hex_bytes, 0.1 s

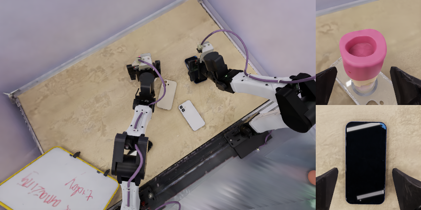R 201 805 346, -28 70 66, 93 3 37, 90. L -68 767 350, -16 27 95, 99 0 17, 85. Camera 837, 0 98 20, 100 0 0

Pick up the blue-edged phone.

7F08088088017F1801000800800800800800800014
